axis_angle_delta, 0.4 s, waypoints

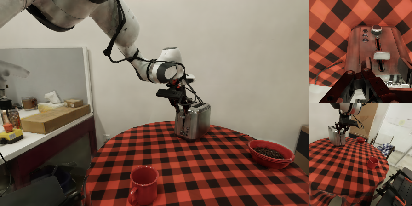R 777 145 172, 34 1 -94, -5 100 0, 46. Camera 110 -308 424, 69 68 -25, 71 -71 0

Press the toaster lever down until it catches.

position: -0.2 -0.2 -1.7; rotation: 0.32 0.33 0.89 0.5; gripper: 0.0
